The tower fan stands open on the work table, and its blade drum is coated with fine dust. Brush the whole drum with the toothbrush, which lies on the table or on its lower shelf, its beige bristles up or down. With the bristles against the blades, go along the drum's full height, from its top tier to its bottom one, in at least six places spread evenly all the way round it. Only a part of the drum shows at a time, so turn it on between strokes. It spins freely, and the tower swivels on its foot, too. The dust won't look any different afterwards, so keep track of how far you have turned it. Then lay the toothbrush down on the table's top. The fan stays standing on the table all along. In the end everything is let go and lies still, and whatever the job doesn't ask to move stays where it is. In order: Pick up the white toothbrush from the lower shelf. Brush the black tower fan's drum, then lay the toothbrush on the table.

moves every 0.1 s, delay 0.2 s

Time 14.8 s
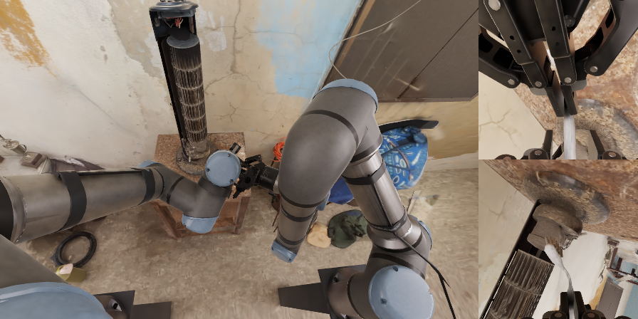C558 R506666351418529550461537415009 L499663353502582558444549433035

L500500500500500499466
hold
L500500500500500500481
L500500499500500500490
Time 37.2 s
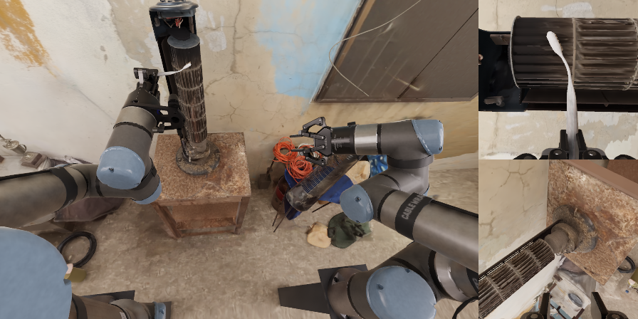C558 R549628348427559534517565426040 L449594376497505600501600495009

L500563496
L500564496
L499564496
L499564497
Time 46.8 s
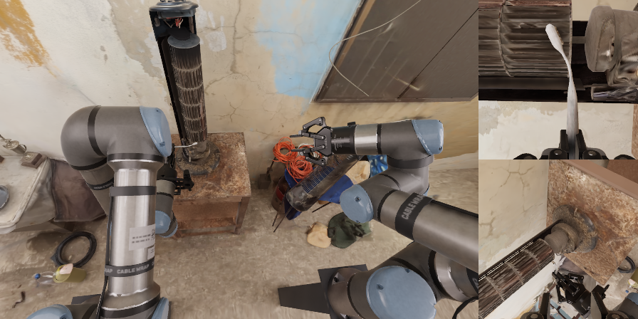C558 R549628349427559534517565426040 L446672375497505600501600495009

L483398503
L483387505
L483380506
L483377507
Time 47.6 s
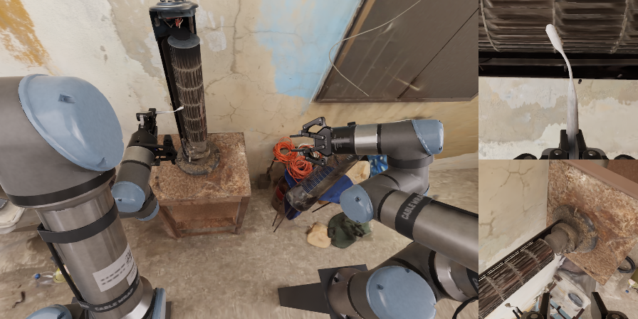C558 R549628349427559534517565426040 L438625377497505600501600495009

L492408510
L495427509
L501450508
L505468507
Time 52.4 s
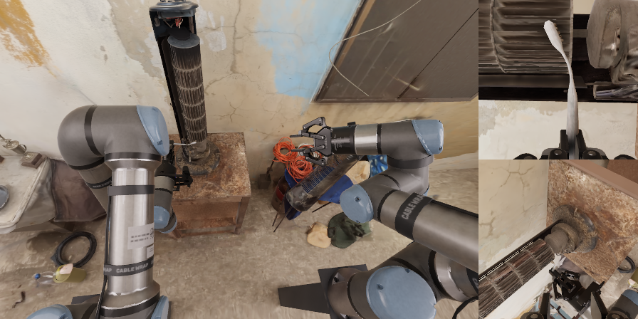C558 R549628349427559534517565426040 L444673379497505600501600495009

hold
L498497497
L496496493
L492480492
L489466492
L486438497
L484417500
L483399504
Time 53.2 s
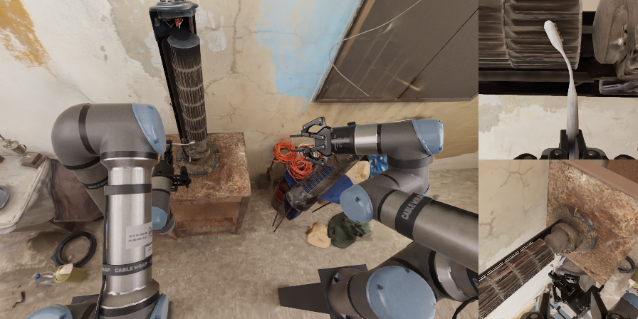C558 R549628349427559534517565426040 L443670377497505600501600495009

L483387507
L483380509
L484377510
L485375511
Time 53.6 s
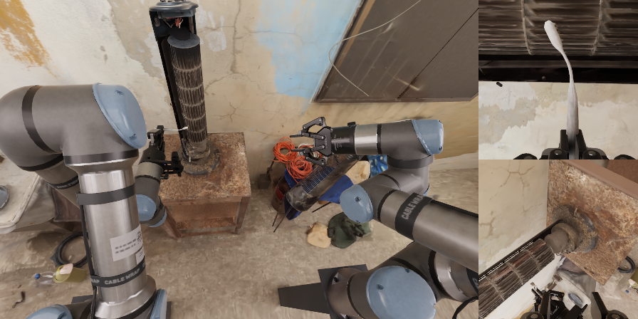C558 R549628349427559534517565426040 L439647379497505600501600495009

L486375512
L488381512
L489387513
L493408511
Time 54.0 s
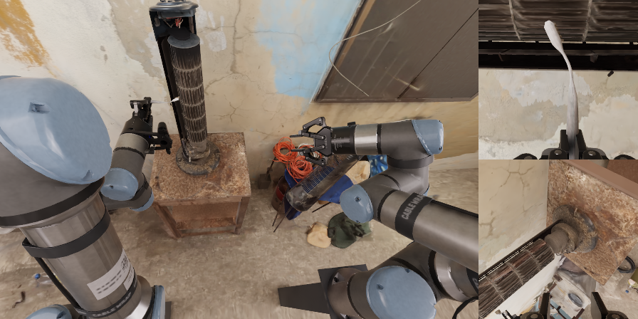C558 R549628349427559534517565426040 L435618382497505600501600495009

L497427510
L502450508
L506468506
L510480503
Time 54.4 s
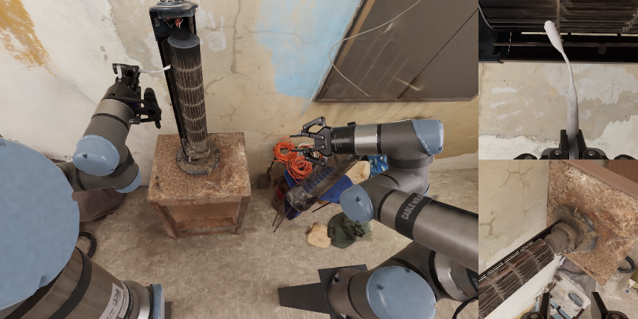C558 R549628349427559534517565426040 L433595385497505600501600495009

L512487501
L513491498
L513492496
L514493494
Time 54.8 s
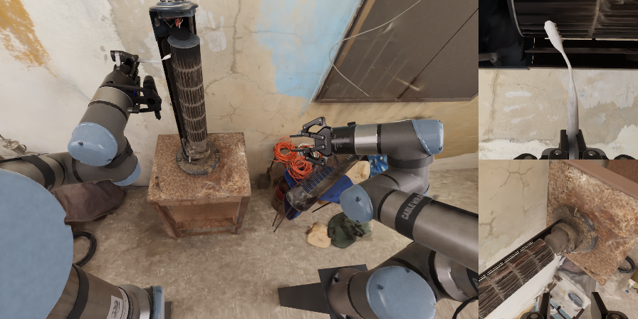C558 R549628349427559534517565426040 L435590387497505600501600495009

L515494494
L516495494
L517496494
L516497496
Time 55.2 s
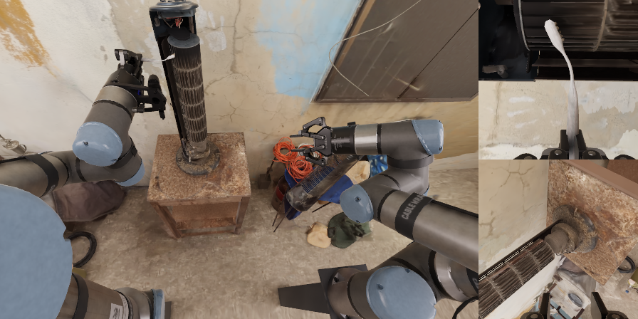C558 R549628349427559534517565426040 L438588386497505600501600495009

L514497497
L510503498
L507508498
L504521498
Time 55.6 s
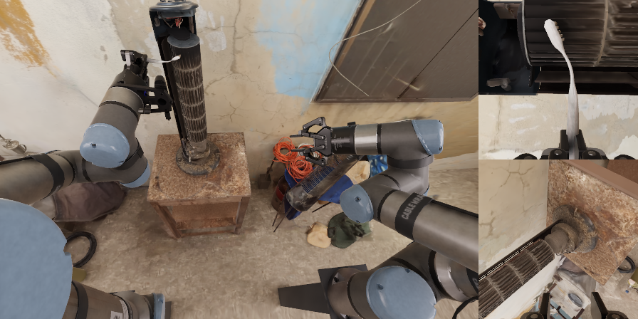C558 R549628349427559534517565426040 L441588385497505600501600495009

L502533498
L501545497
L501553497
L500558497
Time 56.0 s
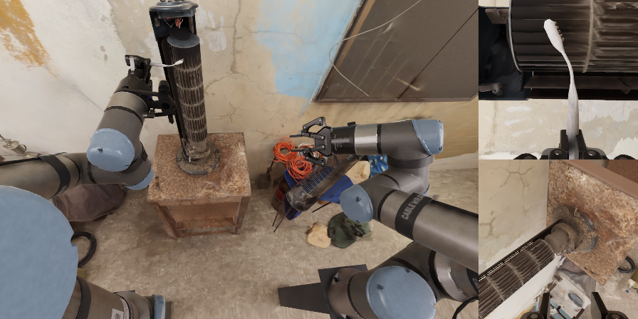C558 R549628349427559534517565426040 L443592384497505600501600495009

L500561497
L500563497
L500564497
L500564497
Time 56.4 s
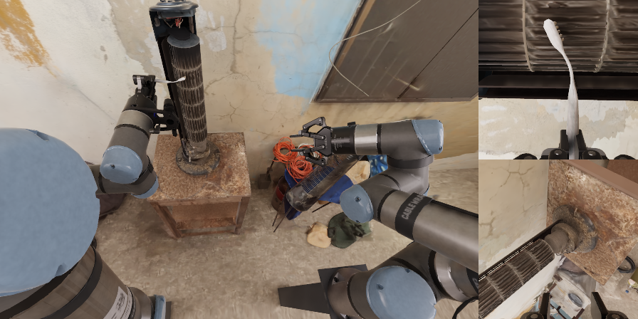C558 R549628349427559534517565426040 L443605384497505600501600495009

L500564497
L501564497
L501564497
L501564497
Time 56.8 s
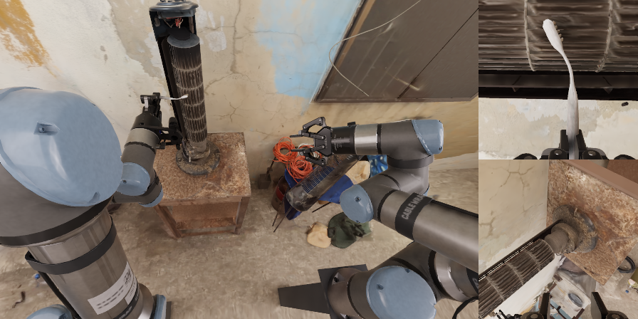C558 R549628349427559534517565426040 L443620384497505600501600495009

L500564497
L500563497
L500564497
L500564497
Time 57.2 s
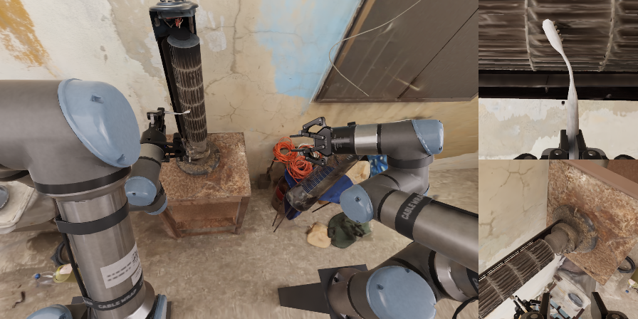C558 R549628349427559534517565426040 L443636383497505600501600495009

L500564497
L500564498
L500564498
L500560498
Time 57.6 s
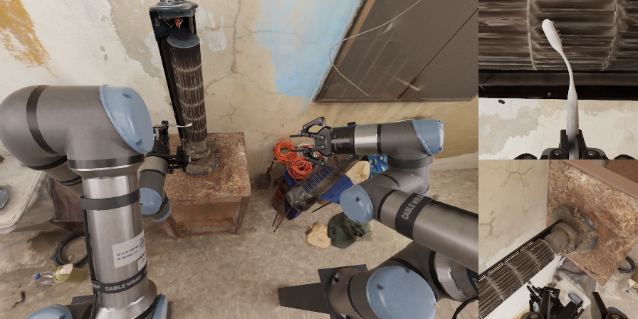C558 R549628349427559534517565426040 L443651383497505600501600495009

L500556498
L500545498
L501536499
L501524499
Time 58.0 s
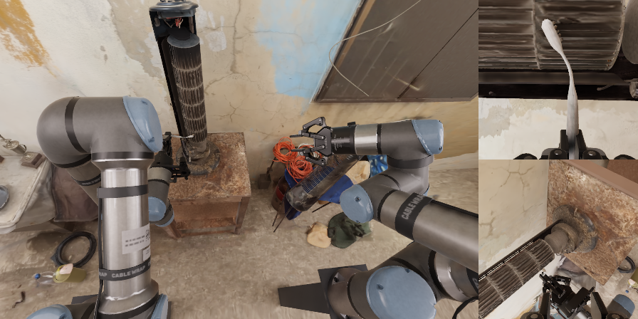C558 R549628349427559534517565426040 L443666382497505600501600495009

L501514499
L500508499
L500504500
hold
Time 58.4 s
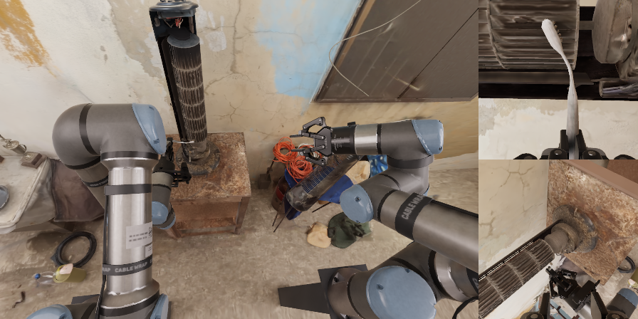C558 R549628348427559534517565426040 L443672382497505600501600495009

hold
hold
hold
hold
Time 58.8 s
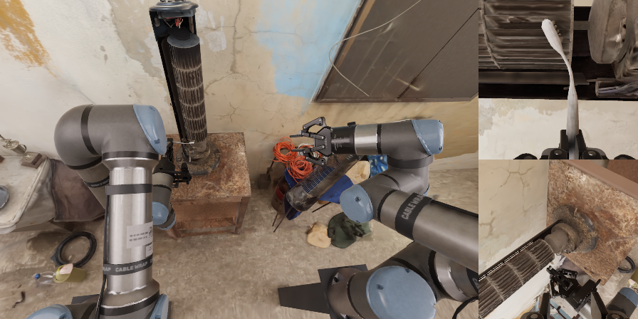C558 R549628348427559534517565426040 L443673382497505600501600495009

L498497497
L496496494
L492481493
L489465494
L487438498
L486417501
L486399505
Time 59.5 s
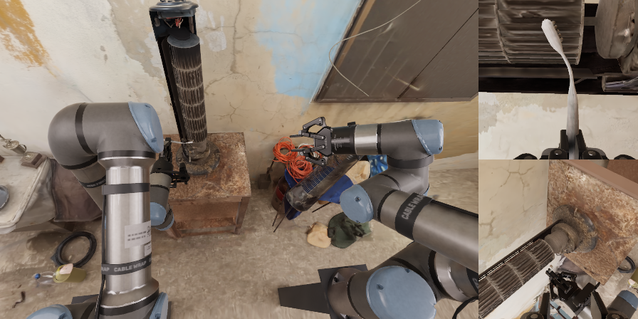C558 R549628348427559534517565426040 L441670381497505600501600495009

L486387507
L487380508
L487377509
L488375510
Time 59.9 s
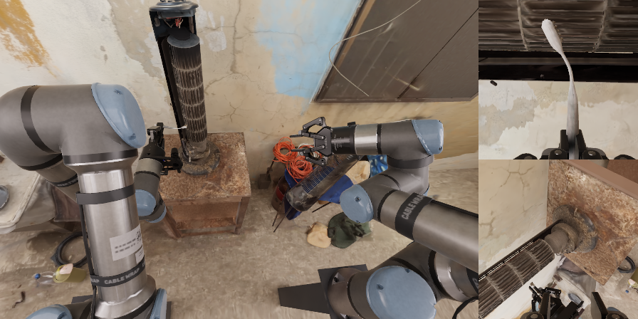C558 R549628348427559534517565426040 L438648382497505600501600495009

L488374511
L490381511
L491386511
L494408511
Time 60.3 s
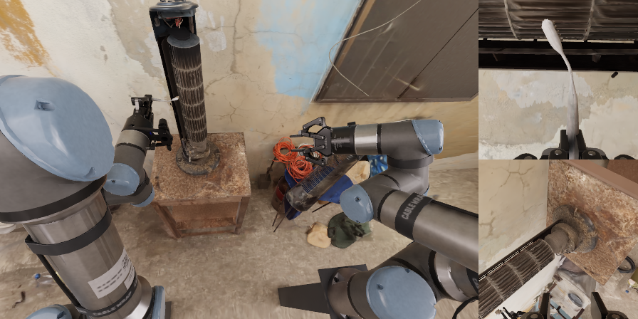C558 R549628348427559534517565426040 L435618386497505600501600495009

L497427510
L502450508
L506468506
L510480503
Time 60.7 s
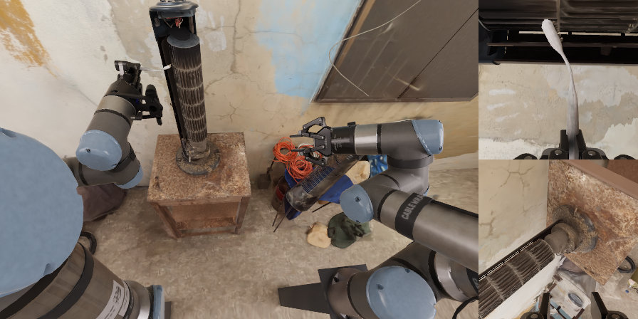C558 R549628348427559534517565426040 L433595389497505600501600495009

L512487501
L513491498
L512492496
L512493495
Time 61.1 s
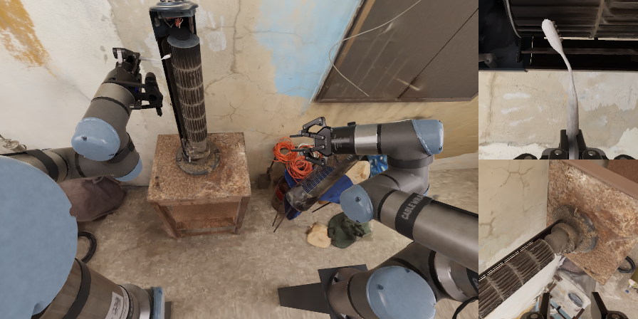C558 R549628348427559534517565426040 L435590390497505600501600495009

L512494495
L512495495
L512495495
L512496496
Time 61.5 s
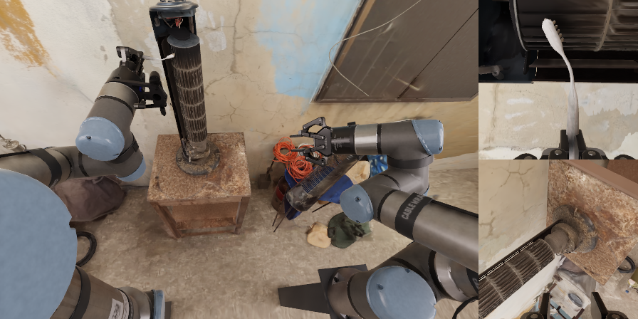C558 R549628348427559534517565426040 L438588389497505600501600495009

L512497496
L509503497
L506509498
L504521498
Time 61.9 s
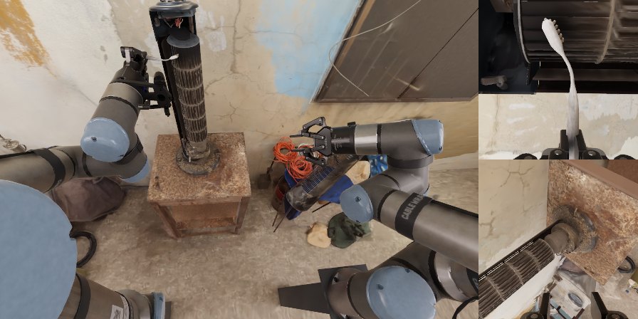C558 R549628348427559534517565426040 L440588388497505600501600495009

L502533498
L501545497
L501553497
L501558497
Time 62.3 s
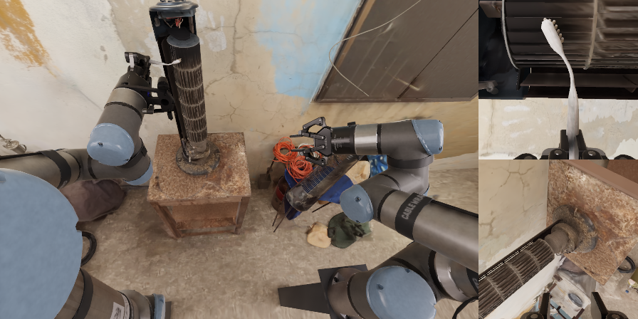C558 R549628348427559534517565426040 L441592388497505600501600495009

L501561497
L500563497
L500564497
L500564497
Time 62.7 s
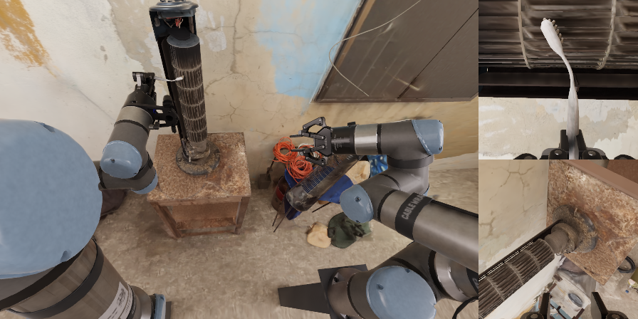C558 R549628348427559534517565426040 L442605387497505600501600495009

L500564497
L500564497
L501564497
L501564497
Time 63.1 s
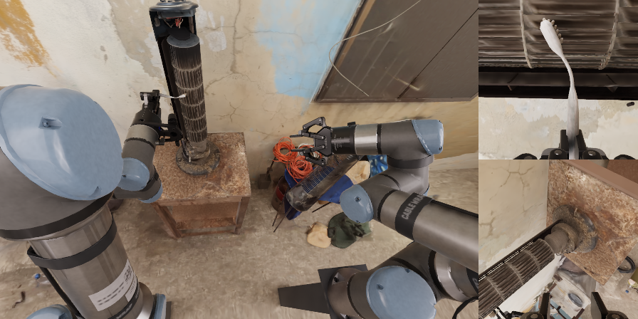C558 R549628348427559534517565426040 L442620387497505600501600495009

L501564497
L501563498
L501564498
L500564498
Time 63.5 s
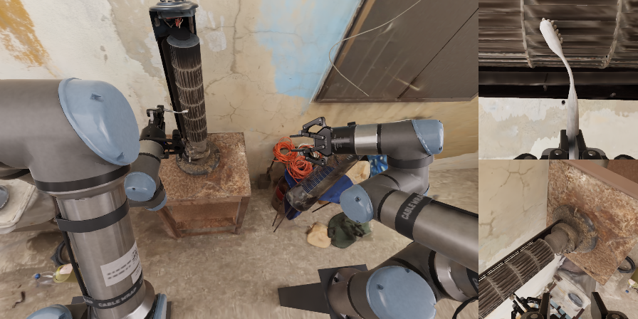C558 R549628348427559534517565426040 L442636386497505600501600495009

L500564497
L500564497
L501563497
L501560498
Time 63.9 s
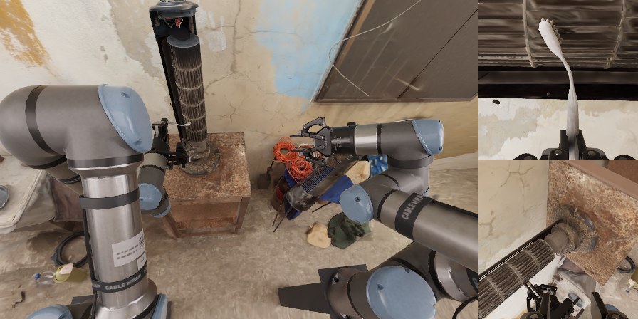C558 R549628348427559534517565426040 L442651386497505600501600495009

L501556498
L501545499
L500536499
L500524499
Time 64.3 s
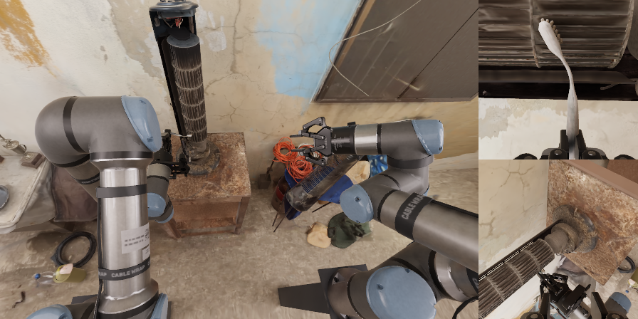C558 R549628348427559534517565426040 L442666386497505600501600495009

L500514499
L500508499
L500504500
hold
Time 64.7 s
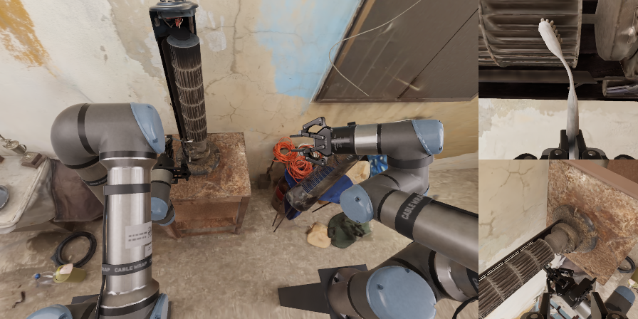C558 R549628348427559534517565426040 L442673385497505600501600495009

hold
hold
hold
hold
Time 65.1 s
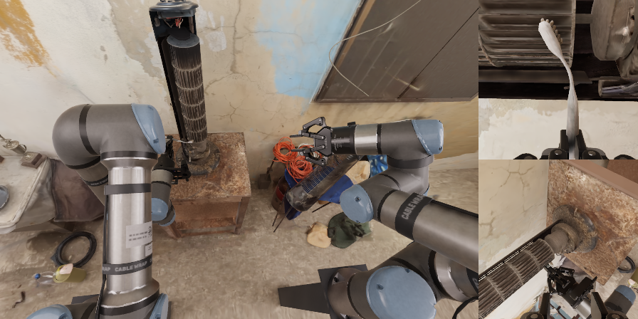C558 R549628348427559534517565426040 L442673385497505600501600495009

L493499489
L487498479
L482502466490498501492
L479505456480497502492
L483509453467495504492
L488512453457494506492
L492514455453494506492
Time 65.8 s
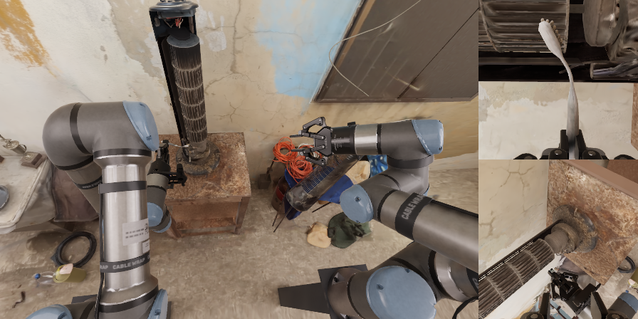C558 R549628348427559534517565426040 L438674379495512599500599488009

L496515456452494507492
L498515458453494507492
L499514459454494507492
L499513460455495506492
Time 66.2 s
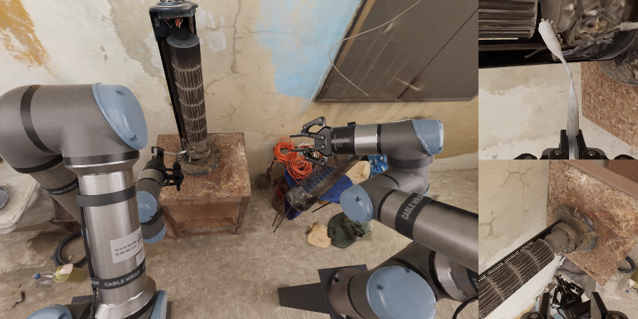C558 R549628349427559534517565426040 L436677369489547588498588453009

L499512461456495506492
L499511461456495506492
L499510461455494506492
L499510460454494507492
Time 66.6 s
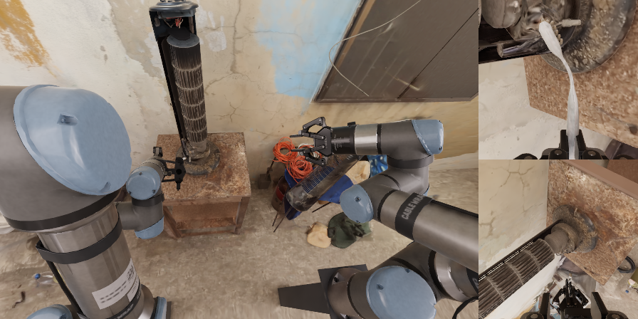C558 R549628349427559534517565426040 L435681360483575564497564423009

L498511460452494507492
L498527466457495506492
L498543473461495506492
L498552485473497504492
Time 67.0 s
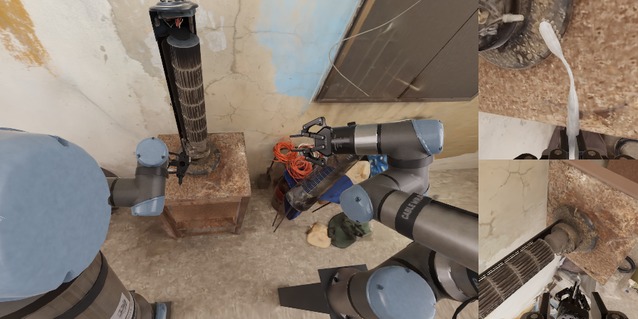C558 R549628349427559534517565426040 L435685352476592530499531405009

L498559494482498503492
L499553500490499502492
L499545503495499501492
L500533504
